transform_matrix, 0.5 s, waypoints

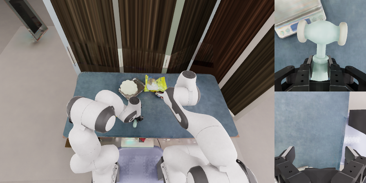R 334 -246 318, 1 1 -100, -100 -1 -1, 85. L 336 22 59, 0 -2 -100, -14 -99 3, 22. Camera -168 40 1224, 57 -3 -82, -3 -100 1
right matrix: 0.005 -1.000 0.010 0.334 -1.000 -0.005 0.013 -0.246 -0.013 -0.011 -1.000 0.318; gripper: 0.085
left matrix: 0.991 -0.135 -0.004 0.336 -0.135 -0.990 -0.025 0.022 0.000 0.025 -1.000 0.059; gripper: 0.022

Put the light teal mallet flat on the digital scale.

left matrix: 0.989 -0.151 0.003 0.419 -0.151 -0.989 0.002 0.062 0.003 -0.002 -1.000 0.084; gripper: 0.000
